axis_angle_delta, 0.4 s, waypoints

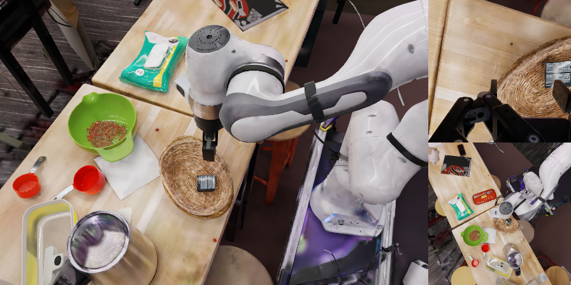R 365 75 112, -1 2 -100, -23 97 2, 69. Camera 215 482 848, 17 -49 -86, -95 -33 -1

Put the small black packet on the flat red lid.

position: -0.1 5.3 0.7; rotation: -0.38 -0.27 0.88 2.5; gripper: 6.8
